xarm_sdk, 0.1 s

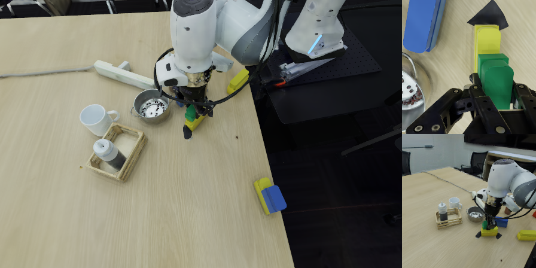R 494 244 80, 1 -1 -100, -69 73 -1, 32. Camera 548 592 621, -10 -44 -89, -98 21 1
arm.set_servo_cartesian([494.2, 244.5, 80.0, -179.1, 0.3, -136.5])
arm.set_gripper_position(306)

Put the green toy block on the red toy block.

arm.set_servo_cartesian([479.0, 215.2, 99.5, -179.2, 0.4, -134.6])
arm.set_gripper_position(0)
